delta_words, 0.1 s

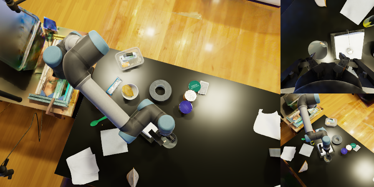R 142 1189 78, 8 99 -8, -67 11 74, 85. Camera 1405, 0 97 26, 100 0 0

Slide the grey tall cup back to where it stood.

R right 5 down 52 near 5 close 1
